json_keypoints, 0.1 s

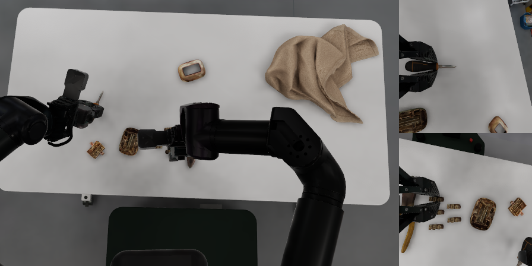R 378 23 16, -3 27 -96, 100 10 0, 11. L 507 259 38, 39 -15 -91, -34 -94 1, 18. Camera 180 -61 1291, 20 0 -98, 2 -100 0
{"right": {"points": [381.8, -9.0, 131.4, 362.5, 21.7, 15.9, 393.7, 24.8, 15.8]}, "left": {"points": [460.2, 276.2, 147.3, 500.2, 240.6, 38.3, 513.0, 276.5, 37.9]}}

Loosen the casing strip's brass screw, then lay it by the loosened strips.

{"right": {"points": [385.3, -13.7, 129.7, 372.8, 17.0, 13.9, 392.7, 18.7, 13.9]}, "left": {"points": [457.5, 276.0, 138.1, 500.0, 249.5, 28.5, 506.8, 268.3, 28.4]}}
